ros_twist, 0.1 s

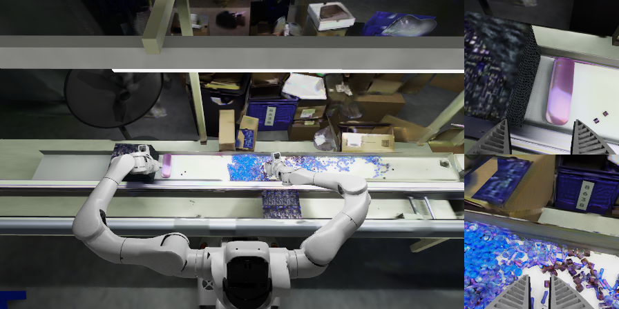R 654 -174 55, 65 14 -75, 20 -98 0, 21. L 552 471 186, 46 10 -88, 20 -98 -1, 71. Camera -174 41 1381, 56 0 -83, 0 -100 0

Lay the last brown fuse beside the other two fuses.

right_twist: {linear: {x: 0.037, y: -0.013, z: -0.067}, angular: {x: 0.00, y: 0.00, z: 0.00}}
right_gripper: {position: 0.023}
left_twist: {linear: {x: 0.000, y: 0.000, z: 0.000}, angular: {x: 0.00, y: 0.00, z: 0.00}}
left_gripper: {position: 0.072}
